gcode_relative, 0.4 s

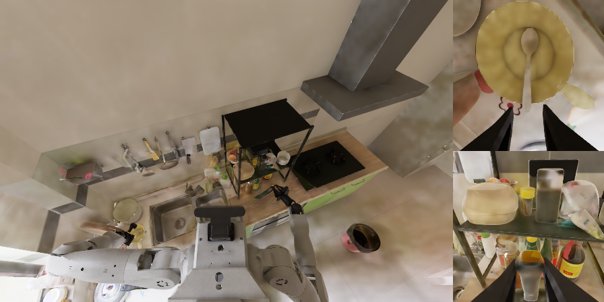R 513 -373 361, 87 48 -13, 48 -87 -1, 28. L 232 732 129, 19 15 -97, -38 -90 -21, 31. Camera -57 -39 1540, 62 1 -79, -1 -100 -3

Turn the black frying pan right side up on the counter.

T1 G91 G1 X-6.2 Y-3.5 Z-9.5 A0.0 B-0.1 C0.1 S0.0
T2 G91 G1 X0.0 Y0.0 Z0.0 A0.0 B0.0 C0.0 S32.0
